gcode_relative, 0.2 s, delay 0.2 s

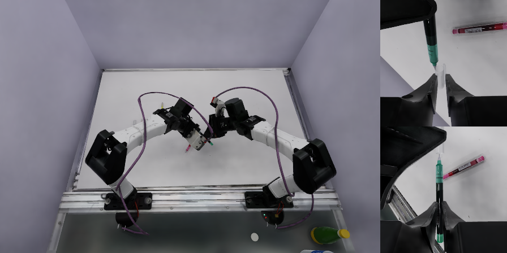R 260 -33 126, 25 75 -61, 51 -64 -58, 9. L 316 34 112, 23 -49 -84, -57 63 -53, 13. Camera -167 45 951, 49 -1 -87, -1 -100 0

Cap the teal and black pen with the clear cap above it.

T1 G91 G1 X0.0 Y0.0 Z0.0 A0.0 B0.0 C0.0 S0.0
T2 G91 G1 X-0.3 Y-0.1 Z-0.2 A0.0 B0.0 C0.0 S0.0
